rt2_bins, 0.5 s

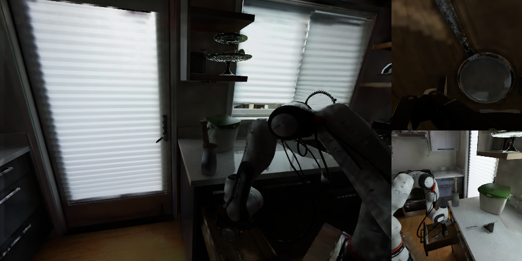R 447 73 -284, -2 -1 -100, 74 67 -2, 88. Camera 57 620 475, 76 -58 -29, -60 -80 3

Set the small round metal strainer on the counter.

0 128 128 122 127 128 128 0
